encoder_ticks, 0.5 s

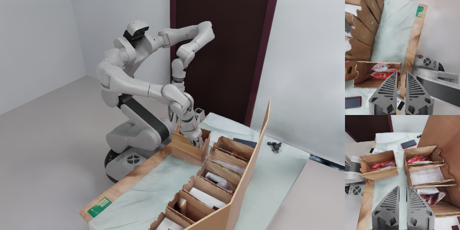R joints 56 -56 -113 -86 39 -26 67, 570 -209 266, 4 37 -93, 100 -9 1, 25. L joints -60 19 103 -113 -129 64 24, 333 -87 254, 4 -20 -98, -98 -18 0, 28. Base. Camera 1068 -1092 1144, -49 66 -57, 80 60 0
2688,1416,759,1072,2497,1755,2812,25,1365,2264,3215,762,578,2773,2318,28,0,0,2048

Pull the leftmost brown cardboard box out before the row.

done
